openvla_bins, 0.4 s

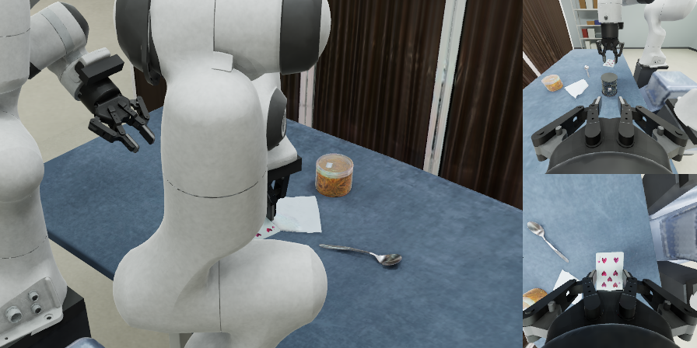R -11 79 1371, 1 83 56, -85 30 -43, 51. L -245 -69 1518, 66 72 -21, -66 43 -62, 34. Camera 982, 0 -82 -57

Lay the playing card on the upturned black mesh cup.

95 111 153 129 101 110 90 128 128 128 128 128 128 102
